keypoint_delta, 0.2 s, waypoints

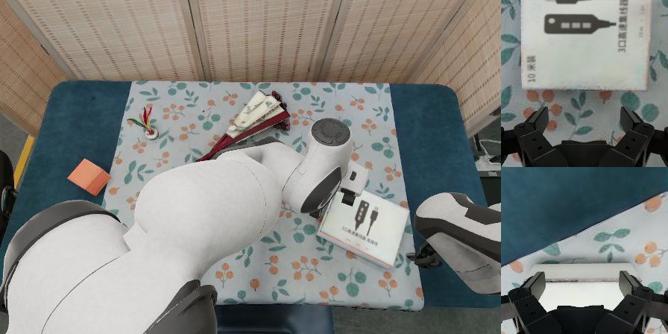R 416 789 135, -16 98 8, -45 0 -89, 85. L 191 794 249, 16 98 -7, -43 0 -90, 85. Camera 864, -1 92 40, 100 1 0

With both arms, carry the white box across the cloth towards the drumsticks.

R507526499499501498501498497 L501519498500501500499501501
